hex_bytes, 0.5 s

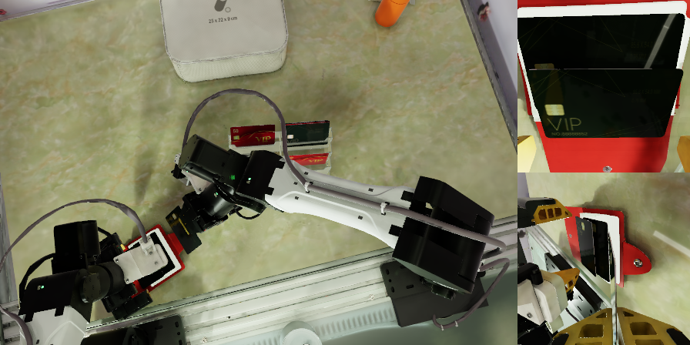R -128 714 22, -60 68 -42, 57 73 37, 1. L -254 773 -68, 10 99 5, 52 -1 -86, 92. Camera 808, 0 99 17, 100 0 0

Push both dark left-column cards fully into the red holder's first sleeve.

800800800800800800FFF7F17F988380A7E2822000
